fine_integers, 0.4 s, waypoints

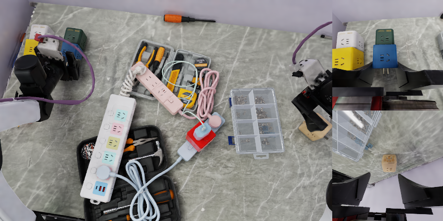R 417 -389 109, -1 3 -100, 74 -67 -3, 87. L 523 375 33, 93 -3 -37, -4 -100 -2, 60. Camera 157 -3 787, 30 5 -95, 15 -99 0
41666,-38887,10888,-28386,-12634,-64,8738,52257,37462,3310,25922,-640,17596,5978

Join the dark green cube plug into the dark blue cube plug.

41567,-40924,10488,-28155,-13671,324,8754,52005,37373,2946,26056,-603,17326,7648
